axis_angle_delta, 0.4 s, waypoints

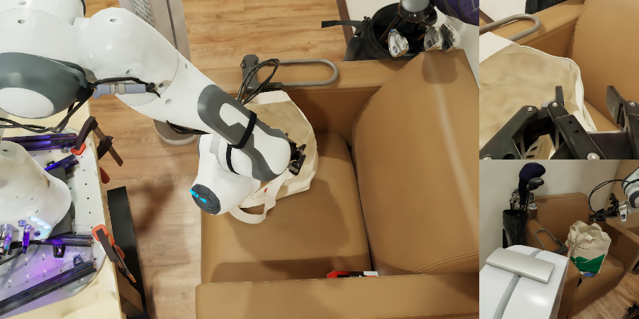R 626 -40 137, 73 46 -51, 56 -82 6, 47. Camera 360 -536 1112, 12 45 -89, 96 -28 -1

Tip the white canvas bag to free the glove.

position: 3.9 1.7 -5.7; rotation: -0.68 -0.48 0.55 1.4; gripper: 4.8
